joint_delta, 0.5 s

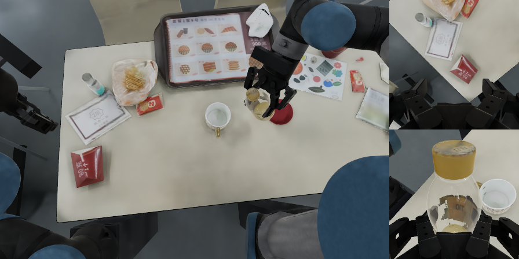R joints -191 -78 109 -79 -77 218, 364 -187 148, -60 34 -72, 71 64 -29, 52. L joints -205 -116 115 -88 -89 17, 330 311 318, -1 2 -100, -67 -74 -1, 85. Camera 158 -4 802, 23 -1 -97, -7 -100 -1

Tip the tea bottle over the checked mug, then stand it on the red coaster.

R545503493475457599460
